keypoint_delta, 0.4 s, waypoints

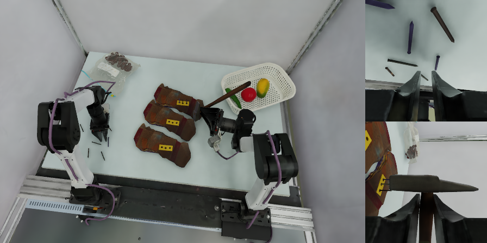R 100 792 456, -96 4 26, -4 -100 3, 20. L -349 925 390, -2 98 -21, 99 5 12, 17. Camera 955, 2 89 46, 100 -2 0

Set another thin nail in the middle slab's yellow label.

R500500500499480501501520499 L505497506516501515507505514
